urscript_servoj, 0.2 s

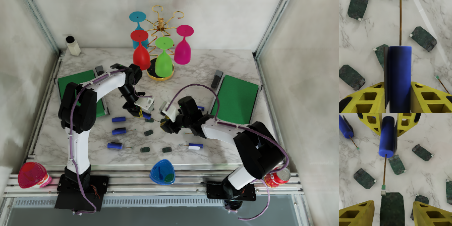R joints 39 90 43 3 -20 -19, 276 -16 77, 31 68 -66, 91 -41 1, 39. L joints -22 119 91 -68 26 92, 316 93 66, -24 -38 -89, -90 42 7, 22. Camera -175 -30 946, 49 0 -87, 4 -100 3
servoj([0.6870, 1.5753, 0.7434, 0.0451, -0.3550, -0.3295]) # right
rq_move(148) # right
servoj([-0.3759, 2.0693, 1.5957, -1.1796, 0.4453, 1.6110]) # left
rq_move(195) # left

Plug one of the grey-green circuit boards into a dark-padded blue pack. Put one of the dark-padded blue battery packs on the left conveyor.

servoj([0.6860, 1.5628, 0.7326, 0.0246, -0.3566, -0.3165]) # right
rq_move(146) # right
servoj([-0.3637, 2.0656, 1.6025, -1.1889, 0.4059, 1.6115]) # left
rq_move(255) # left
